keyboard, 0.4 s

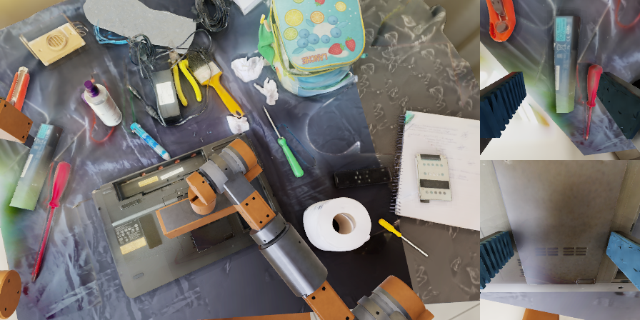R -20 745 89, 0 100 -2, 92 1 39, 88. L -414 677 237, 0 100 0, 98 0 -19, 66. Camera 800, 7 96 28, 100 -7 0

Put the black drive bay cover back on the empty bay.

R> f4 L> x1
